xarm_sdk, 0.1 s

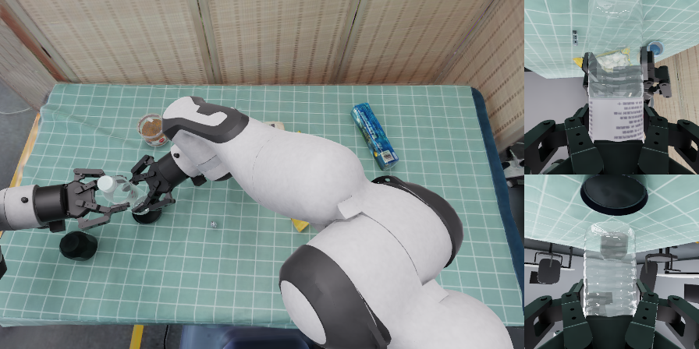R 474 288 128, -40 84 -36, -88 -46 -8, 51. L 466 294 185, 22 -93 -28, 98 20 9, 52. Camera 224 -23 860, 37 0 -93, -5 -100 -2
right.set_servo_cartesian([474.1, 288.2, 128.2, -166.8, 68.4, -50.3])
right.set_gripper_position(513)
left.set_servo_cartesian([466.4, 293.8, 185.4, 162.5, 72.7, 84.9])
left.set_gripper_position(517)

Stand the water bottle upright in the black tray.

right.set_servo_cartesian([479.2, 292.1, 108.4, -179.2, 69.9, -61.9])
right.set_gripper_position(120)
left.set_servo_cartesian([474.9, 297.0, 168.8, 178.6, 74.5, 99.3])
left.set_gripper_position(120)
